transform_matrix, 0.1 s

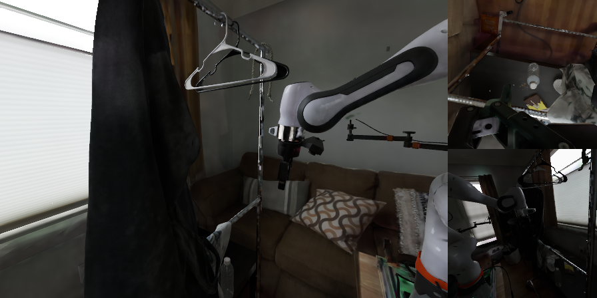R 410 -26 614, 11 -7 -99, -15 98 -9, 89. Camera 216 601 854, 58 -79 -17, -81 -59 -1
matrix: -0.982 -0.151 0.112 0.410 -0.159 0.985 -0.070 -0.026 -0.099 -0.087 -0.991 0.614; gripper: 0.089

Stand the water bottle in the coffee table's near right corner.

matrix: -0.970 -0.191 0.148 0.421 -0.203 0.977 -0.069 -0.034 -0.131 -0.097 -0.987 0.572
